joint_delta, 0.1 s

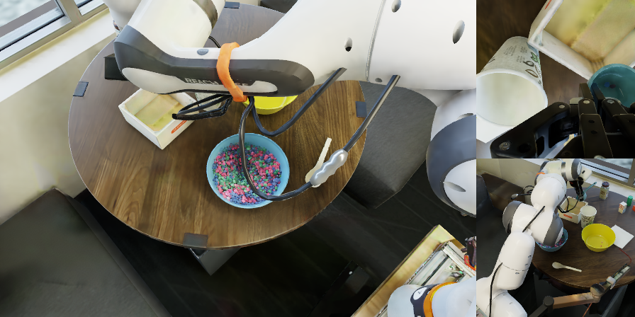R joints -4 31 25 -76 -29 113 70, 741 137 134, 22 -16 -96, 69 72 4, 5. Camera 264 332 666, 35 -30 -89, -64 -77 0

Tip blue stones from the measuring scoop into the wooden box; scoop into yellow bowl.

R575424444346302591670495
